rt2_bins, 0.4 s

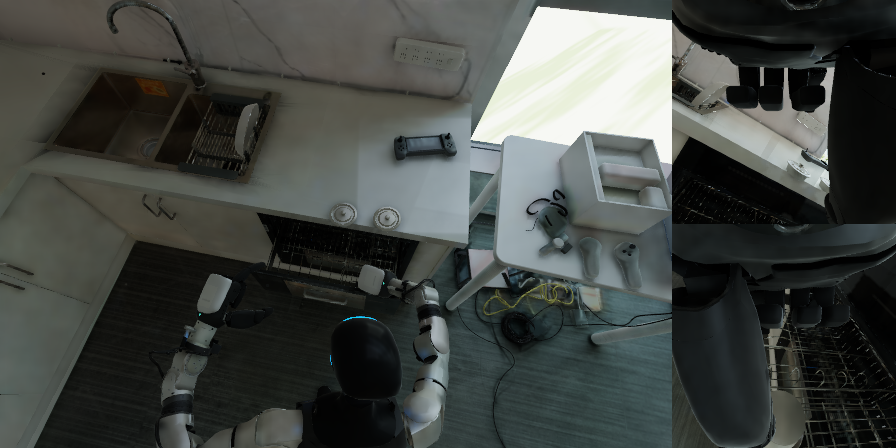R 380 -108 -169, 28 -8 -96, -23 -97 2, 104, tips -7 -49 198, -6 -173 206, 2 -81 117, 27 -85 123, 49 -87 125. L 310 205 138, 37 -85 -37, -82 -11 -56, 105, tips -30 -38 209, -28 -161 211, -24 -74 121, -47 -80 116, -69 -87 113. Camera 65 21 996, 43 0 -90, -4 -100 -1

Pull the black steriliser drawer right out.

0 93 136 126 136 158 127 0 128 128 128 128 128 128 128 128 128 128 128 128 128 128 128 128 128 128 128 128 128 0 128 128 128 128 128 128 128 128 128 128 128 128 128 128 128
